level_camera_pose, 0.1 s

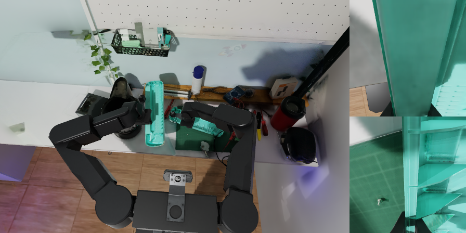R 87 1107 581, 8 100 -5, 32 2 95, 8. L -130 940 513, 32 94 11, 95 -31 -9, 25. Camera 1149, 0 86 50, 100 0 0
R522777395508600495532502595008 L468735378532594511595469491025

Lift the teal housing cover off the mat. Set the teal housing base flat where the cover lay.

R518773393506600497525501597000 L465729377542588520590460483000
